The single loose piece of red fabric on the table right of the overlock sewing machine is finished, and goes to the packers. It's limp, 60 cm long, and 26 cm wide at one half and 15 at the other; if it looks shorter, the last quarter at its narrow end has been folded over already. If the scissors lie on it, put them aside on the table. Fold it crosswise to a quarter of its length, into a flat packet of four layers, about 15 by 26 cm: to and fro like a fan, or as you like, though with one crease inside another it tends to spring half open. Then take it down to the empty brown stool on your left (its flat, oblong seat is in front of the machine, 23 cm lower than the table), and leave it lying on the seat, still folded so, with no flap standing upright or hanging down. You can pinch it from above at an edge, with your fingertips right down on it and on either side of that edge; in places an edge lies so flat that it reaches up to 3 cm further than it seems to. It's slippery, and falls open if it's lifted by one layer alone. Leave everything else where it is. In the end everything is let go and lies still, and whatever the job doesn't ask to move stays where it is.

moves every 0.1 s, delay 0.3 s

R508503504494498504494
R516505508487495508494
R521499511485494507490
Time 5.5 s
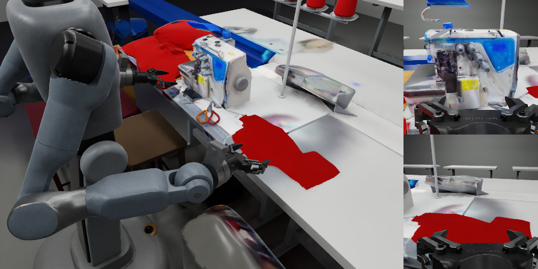C538 R547658433564529571574501433103e414637356 L472656549587524543544501410104e329635471

R520501511486494507493
R520503511486493508489e565488476
R521504510485494508492e579461458
R521505509485494508489
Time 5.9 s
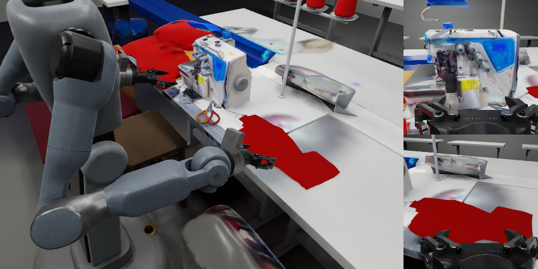C538 R553661436554551567579498438093e432633347 L472656549587524543544501410104e329635471

R518509508484493508493
R521510503482494508490e594400482
R521509504483494508493e584412505
R525506501483495507489
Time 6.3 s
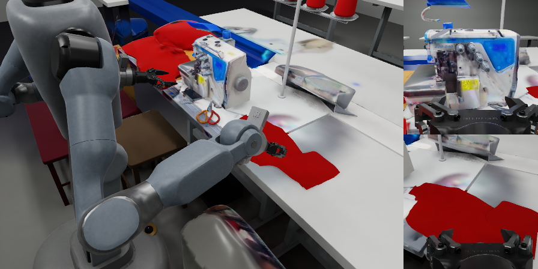C538 R561662441540569560585497447081e465613335 L472656549587524543544501410104e329635471

R525506503483495509492e569422537
R532504500480495510489e573410553
R542502494475494511492e578390574
R549500486472494511490e577383588
